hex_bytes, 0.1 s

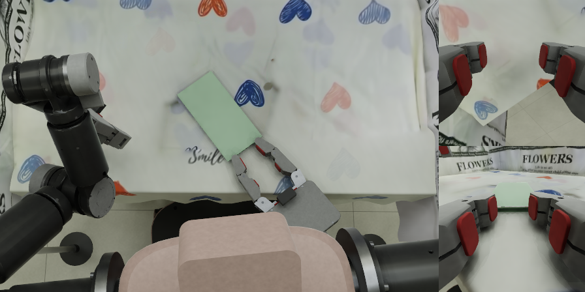R 67 1153 216, -59 16 79, 80 1 60, 55. L -259 1075 260, 8 99 9, 74 0 -67, 90. Camera 1173, 0 98 19, 100 0 0

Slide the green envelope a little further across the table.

7FE7F37BF8008008007A6800800800800800800284
